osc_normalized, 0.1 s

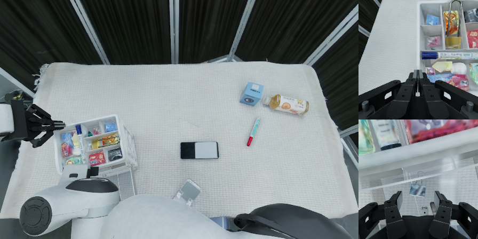R 277 242 118, 20 4 -98, 0 -100 -4, 54. L 457 335 263, 31 -43 -85, -95 -21 -24, 1. Camera 243 -39 851, 36 -1 -93, -2 -100 1

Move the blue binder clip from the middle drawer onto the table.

[-0.002, 0.001, -0.001, 0.000, 0.000, 0.000, -0.26, 0.000, 0.000, 0.000, 0.000, 0.000, 0.000, 1.00]
